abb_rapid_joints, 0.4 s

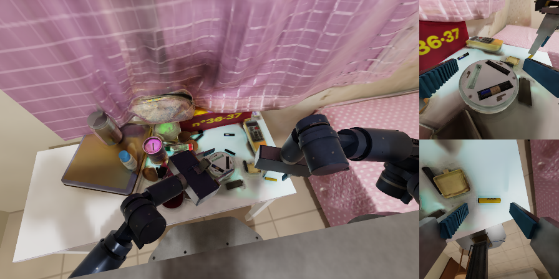R joints 138 -69 14 115 53 -103 -74, 345 -265 48, 0 -1 -100, -36 -93 1, 63. L joints -72 -108 145 -96 2 34 24, 417 -93 76, 43 -82 -38, -88 -47 1, 92. Torso joints 557. Base. Head -10 60. Camera 151 -12 701, 49 -8 -87, -17 -99 0
T_ROB_R: MoveAbsJ [138.0,-69.3,14.4,114.7,53.0,-103.2,-74.4], vmax, fine, tool0;
T_ROB_R: g_MoveTo 62.8;
T_ROB_L: MoveAbsJ [-72.1,-108.4,144.6,-96.2,2.2,34.5,24.4], vmax, fine, tool0;
T_ROB_L: g_MoveTo 91.5;
Set_torso [556.5];
Set_base [0.0,0.0,0.0];
Set_head [-9.9,60.0];

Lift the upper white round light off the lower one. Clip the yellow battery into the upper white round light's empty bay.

T_ROB_R: MoveAbsJ [137.5,-68.6,14.3,114.4,52.5,-101.9,-75.5], vmax, fine, tool0;
T_ROB_R: g_MoveTo 57.8;
T_ROB_L: MoveAbsJ [-72.5,-108.1,144.6,-95.8,1.7,34.4,24.6], vmax, fine, tool0;
Set_base [0.0,-0.1,0.0];
Set_head [-9.9,59.9];
